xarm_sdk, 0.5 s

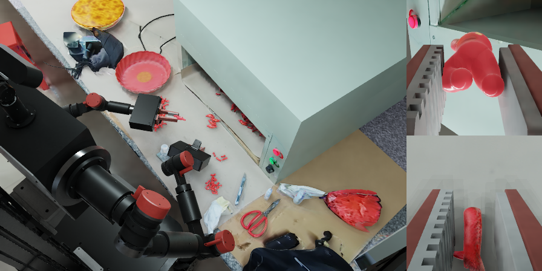R 443 -195 15, 74 11 -67, 14 -99 0, 14. L 429 -81 155, 46 -89 -3, 89 46 0, 18. Camera -122 -639 1248, 43 33 -84, 61 -79 0
right.set_servo_cartesian([442.7, -194.8, 15.1, -179.7, -48.1, 7.8])
right.set_gripper_position(165)
left.set_servo_cartesian([428.8, -81.1, 155.2, 179.7, 88.4, 117.1])
left.set_gripper_position(221)

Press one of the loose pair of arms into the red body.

right.set_servo_cartesian([443.3, -194.6, 15.1, -179.8, -48.3, 7.9])
right.set_gripper_position(88)
left.set_servo_cartesian([430.4, -79.6, 154.4, 157.4, 88.0, 94.8])
left.set_gripper_position(153)
